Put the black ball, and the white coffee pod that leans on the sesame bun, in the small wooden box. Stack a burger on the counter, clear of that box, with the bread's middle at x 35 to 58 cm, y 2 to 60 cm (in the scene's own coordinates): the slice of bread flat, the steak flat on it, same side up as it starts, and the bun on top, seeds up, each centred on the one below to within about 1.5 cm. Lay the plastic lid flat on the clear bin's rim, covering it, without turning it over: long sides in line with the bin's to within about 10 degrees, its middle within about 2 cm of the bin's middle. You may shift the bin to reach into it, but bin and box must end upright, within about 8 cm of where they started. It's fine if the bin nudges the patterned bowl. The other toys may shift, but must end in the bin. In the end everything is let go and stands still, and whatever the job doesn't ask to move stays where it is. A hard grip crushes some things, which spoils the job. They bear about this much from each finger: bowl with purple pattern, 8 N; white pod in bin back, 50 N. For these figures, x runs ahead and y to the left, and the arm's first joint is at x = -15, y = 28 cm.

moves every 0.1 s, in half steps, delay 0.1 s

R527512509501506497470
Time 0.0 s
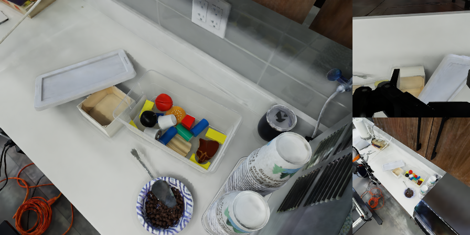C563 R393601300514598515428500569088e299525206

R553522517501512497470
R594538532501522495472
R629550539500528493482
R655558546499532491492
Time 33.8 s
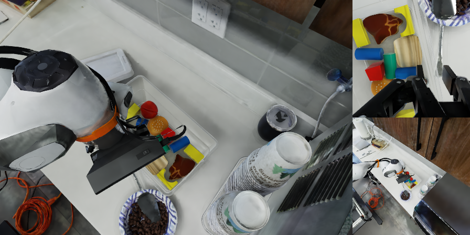C563 R475642294513599500411511456032e364548239

R557502536507592512500
R560512536507590512500
R561516535506588510500
R555526532505596509500
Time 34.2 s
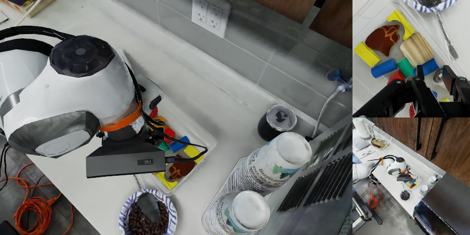C563 R481641298506600501400506499032e370557244

R551536530504602507500
R537546522502596503500
R527554517499590503500
R517546508498572501500
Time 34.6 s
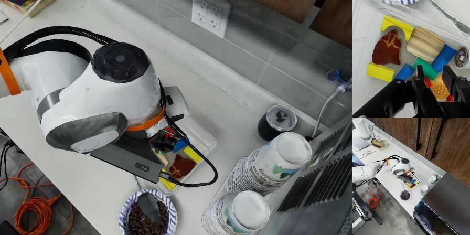C563 R487647302502600503410500544032e377569248

R509534504497558499500
R507516500496538498500
R509502499495524496500
R509494499497514495500
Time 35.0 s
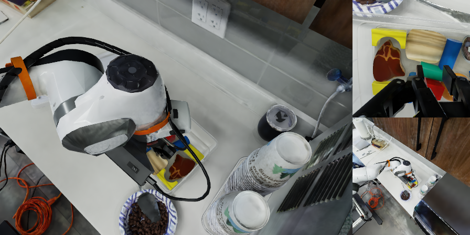C563 R487653303500600503424499565032e378574250

R509494499497510495500
R506496499497508495500
R506496499497508495500
R504496500498506497500
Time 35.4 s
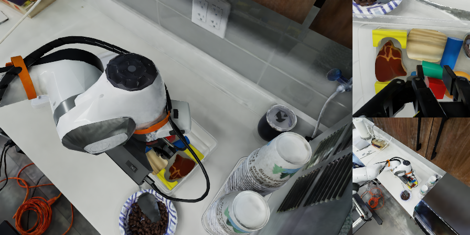C563 R488653303501600502426500567032e378574251

hold
hold
hold
hold
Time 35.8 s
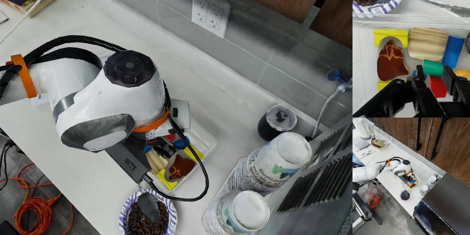C563 R488653303503600501428501569032e378574251

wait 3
R495522499499496503500
R492546498498490504500
R491570496497488507500
R492586498497486507500
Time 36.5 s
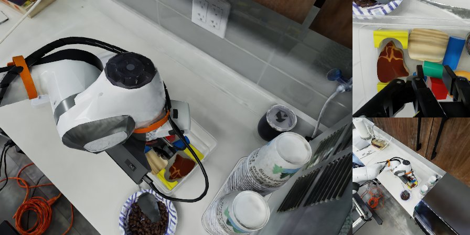C563 R488654303502600501427501569032e378575251

R497586499498488504500
R501578502499490503500
R502560503500492500500
R504546502500494500500
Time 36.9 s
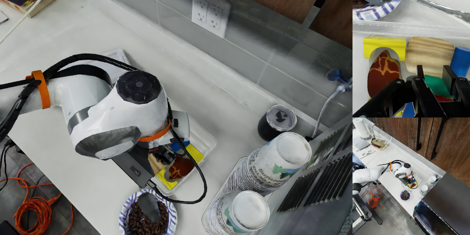C563 R487666302499600500425500566032e379579252

R504534502500494500500
R501528502500494500500
R503526501500494500500
R503528501500494500500
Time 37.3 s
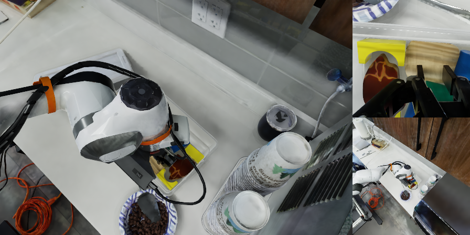C563 R487670302499600500425500566032e380581252

R503528501500494500500
R504528502502494499500
R496524509502494499500
R488520514500494500500
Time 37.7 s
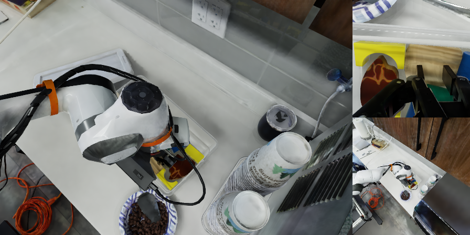C563 R487673302499600500425500566032e380582252

R479516522500494500500
R470516528500494500500
R465516526
R459516525
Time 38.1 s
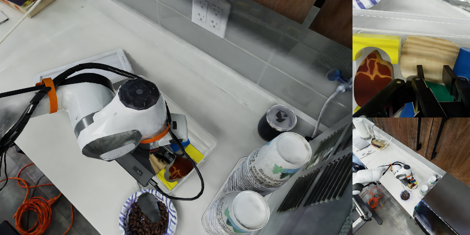C563 R486673306501600500424500565032e380582253

R465512512
R473508502
R485496491
R494484483
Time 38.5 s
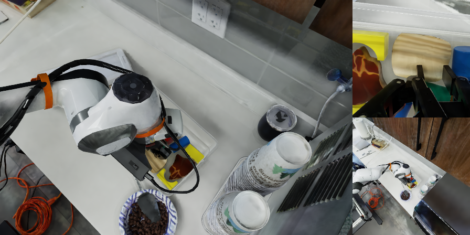C563 R484673308501600501423500564032e379580254

R496486482498500504514
R496490482498500504514
R493498485498498504526
R490504487498498504517
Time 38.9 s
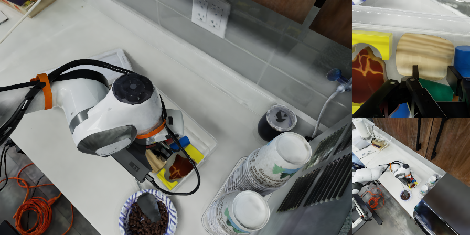C563 R485672307502600501424501565044e379580254

R491508489498498504528
R491512489498498504521
R491516489498498504526
R493520488498498504517
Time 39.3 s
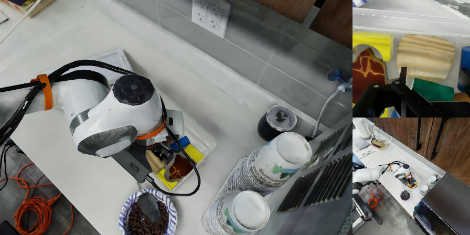C563 R485672307501600501424501565072e379580254

R494518490498498504514
R495516491498498504507
R496514493
R496512493
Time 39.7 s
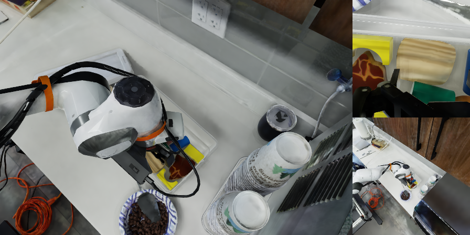C563 R485673306501600500424500565088e379580254

R496510493
R496510493
R497508495
R497506495
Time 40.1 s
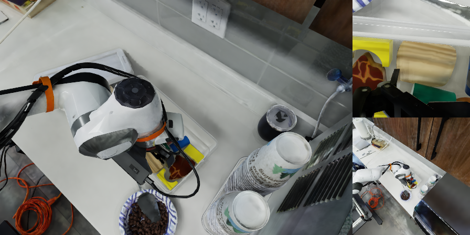C563 R484674306500600500424500565088e379580254

hold
hold
hold
R501496502
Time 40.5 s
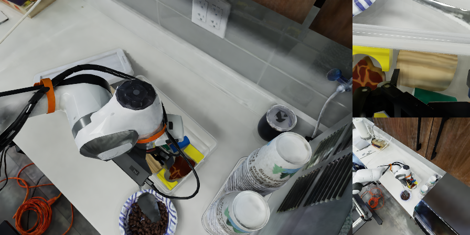C563 R484675305499600499424500565088e379580254

R504496502
R503498501
hold
hold
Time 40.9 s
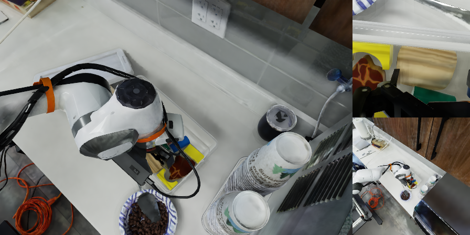C563 R484674305499600499423500564088e379581253

hold
hold
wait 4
R502500499500494500500
R505500497500488500500
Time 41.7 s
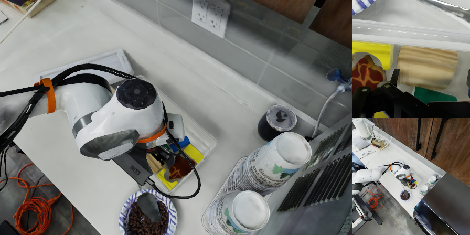C563 R484675305499600500423500564088e379581253

R509502495500484500500
R509504492500484500500
R506508494500490500500
R503512498
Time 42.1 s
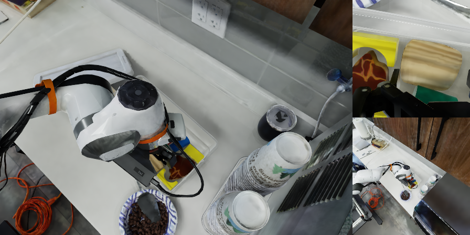C563 R485675305500600499419500559088e380582253

R503516501
R501518502
R501520502
R501520502
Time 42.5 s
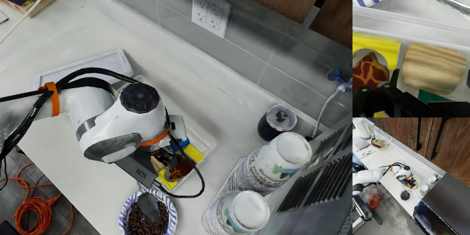C563 R485677304499600499418500558088e380583253

R504514502
R507508503
R507504503502500496460
R505504504503500498460
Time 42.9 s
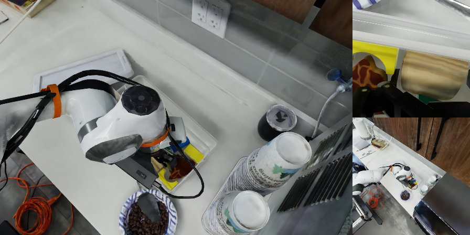C563 R485679304499600499418500557087e381584253

R505506504503500498460
R498512504502500499460
R498512504502500499460
R498512504502500499460
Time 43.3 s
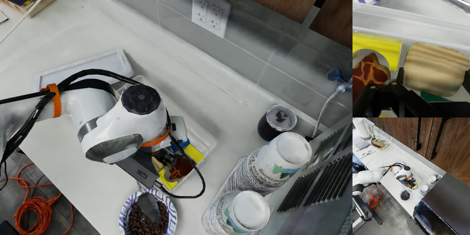C563 R486678304499600499418500557076e381584253

R498512504
R498512504
R498512504
R498512504
R498512504
R498512504
R498512504
R498512504
R498512504
R497512502
R497512502
R497512502
R496488500
R495462499
R491430496
R487396494
R475352490503500498490
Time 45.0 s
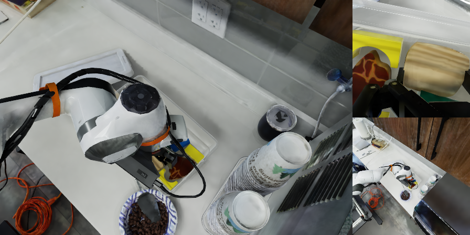C563 R486675304500600500418501557076e380582253

R460324485502500499490
R432310481502500499490
R407310477
R373342477
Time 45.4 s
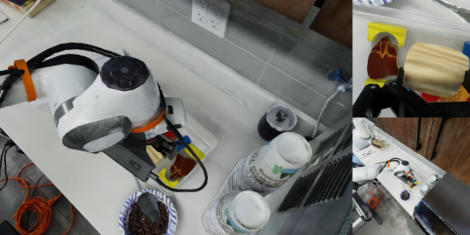C563 R486654305505600502418503557076e376570251

R350372477
R328426479497502507490
R315466481497504507490
R310512485497506507490
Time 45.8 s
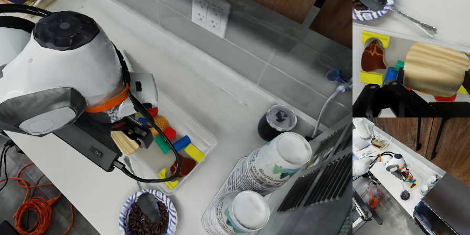C563 R471636305503600502416502555076e364552247

R310544485498508504490
R328582483498508504490
R348606480498508501490
R384624479500508500490
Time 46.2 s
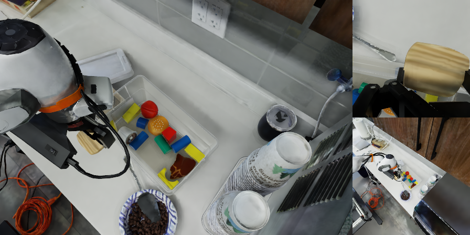C563 R447645307499600500416499554076e353541244

R416632478499508498490
R447616478499508498490
R472598482501508497490
R491574489500508496490
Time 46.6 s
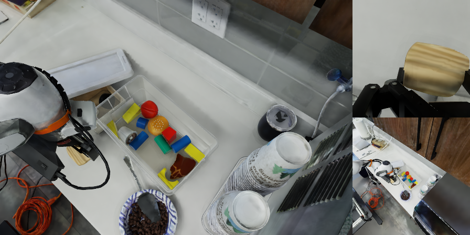C563 R434665306498600500416498555076e352540245

R502558492500506496490
R505536492500506496490
R507522493500506496490
R506512491500508496490
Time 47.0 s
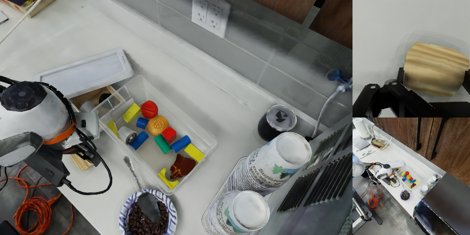C563 R433676305498600500416498555076e355543247

R506506491500508496490
R506502491498506497490
R506498491498506497490
R506494491498506497490
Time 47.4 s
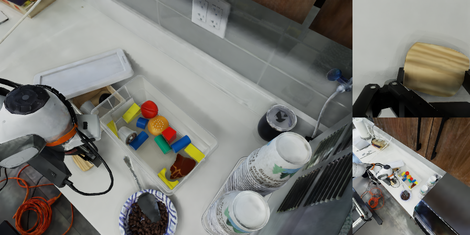C563 R433678306498600501416498555076e356544248

R506494491498506497490
R506494491498506497490
R506494491498506497490
R505494492
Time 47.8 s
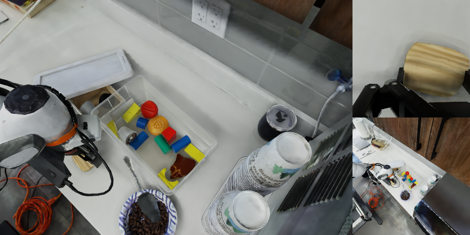C563 R433678305498600500417499556076e356544248

R501494495
R499494498
R497496499
R496496498
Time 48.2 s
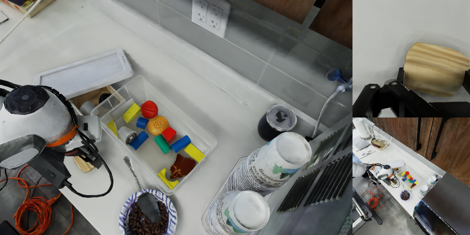C563 R434678305499600500418500557076e356544248

R496496498
R498496497
R498496497
R496496498
hold
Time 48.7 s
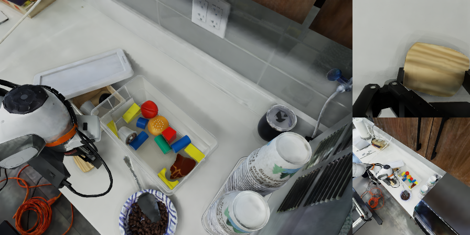C563 R434678305500600500418500557076e356544248

hold
hold
hold
hold
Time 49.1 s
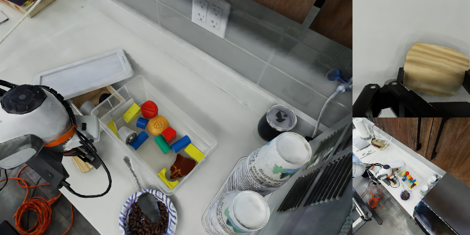C563 R433677304500600499418500557076e355544248

hold
R501500502500500500514
R501500502500500500512
R501500502500500500512
R501500502500500500507
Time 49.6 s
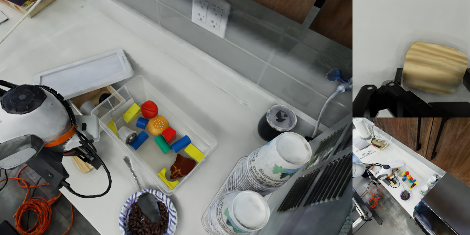C563 R433677304500600499418500557084e355544248

R501474502
R501448502
R507408500500496500500
R508376498498494501500
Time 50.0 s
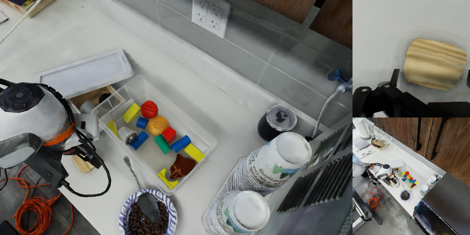C563 R434674305501600500418501557088e354542247

R527356495496478500460
R547346492493464500460
R583364489490442499460
R614386487489426497468
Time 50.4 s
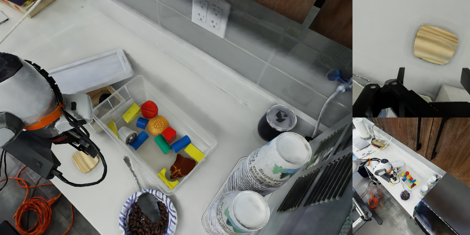C563 R439654305504600499413504548071e348537243

R643424485486412497478
R663454490484404496488
R674482497484398496500
R680496503484396496500
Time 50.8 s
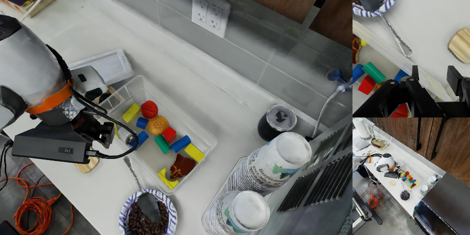C563 R457638301512599494401512508043e352539243

R676510505485398498500
R671518504483402499500
R649542505486416504500
R631564507488428507500
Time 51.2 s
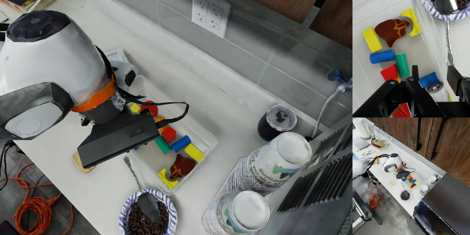C563 R480636299520598493411515458043e364551245

R598590508491446512500
R575604508493460516500
R549598508495476515500
R535584507498486513500
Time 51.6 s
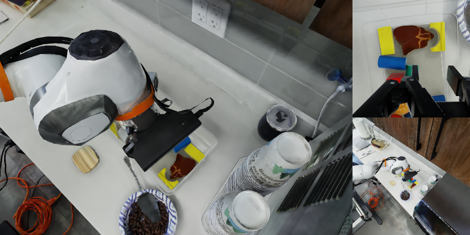C563 R492646299518598491424508435043e375566248

R523556507501492509500
R515530505502494508500
R508514505501496506500
R504508502501496506500
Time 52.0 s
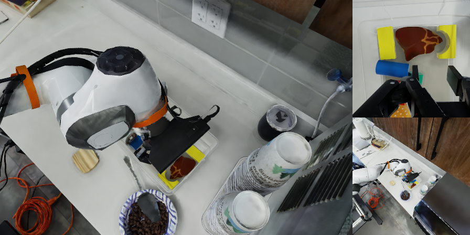C563 R496654300516598491426506433043e379576250

R501510502501496506500
R499512503501496506500
R502512503503498505500
R505508501
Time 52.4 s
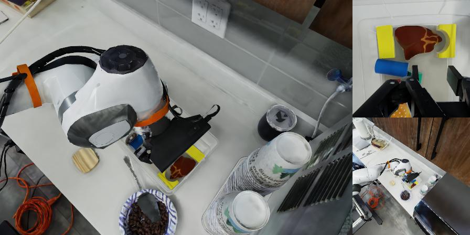C563 R495654300515598490427504432043e380577250

R505500501
R504496500
R501494502
R497494502
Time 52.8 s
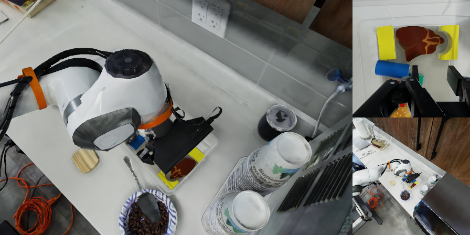C563 R496655300514599491427504431043e381580250

R495498503
R495500503
R494500501
R496500500
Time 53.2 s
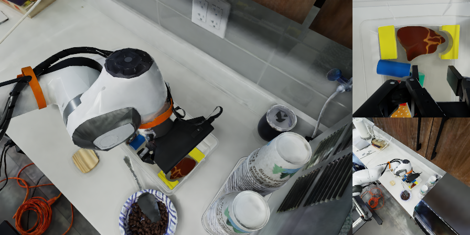C563 R496655300514599492427505432043e381580250

R497500499
hold
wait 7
R514518489490500492500
R530534480482500483500
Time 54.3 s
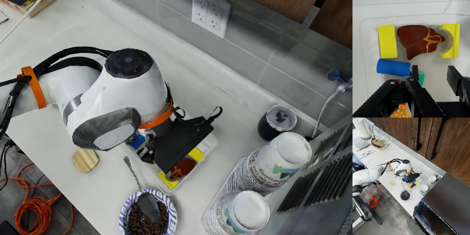C563 R496655300514599492427505432043e381580250

R543552474477502477500
R553564475474502473500
R545570482480502479500
R538568486486502485500
